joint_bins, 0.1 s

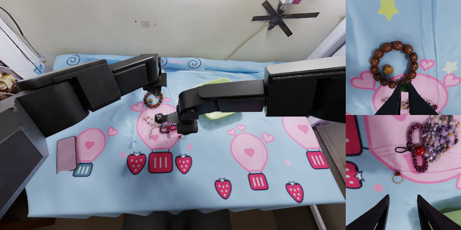R joints -60 18 103 -86 -55 14 67, 464 -23 61, 1 0 -100, 100 4 1, 41. L joints 55 -12 -78 56 76 42 -67, 634 97 58, 0 -3 -100, 1 -100 3, 10. Torso joints 60. Base. Camera 220 25 599, 49 0 -87, 0 -100 0

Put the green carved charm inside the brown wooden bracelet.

129 127 128 128 129 127 128 108 128 128 128 128 126 128 128 0 128 128 128 128
